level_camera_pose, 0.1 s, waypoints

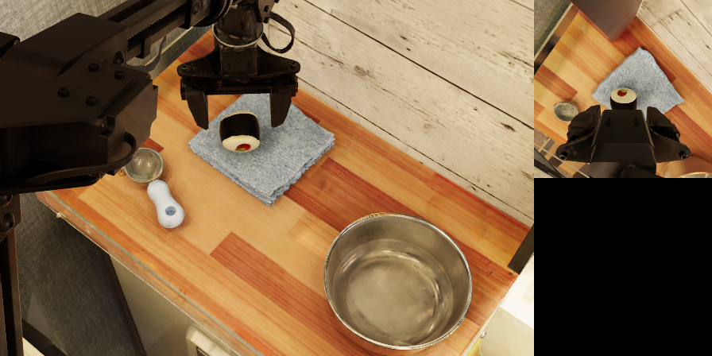R -24 547 423, -2 100 -2, 100 2 6, 56. Camera 612, 0 84 54, 100 0 0
R494637356498600498600502506056

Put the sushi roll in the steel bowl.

R494639356498600498600502506056
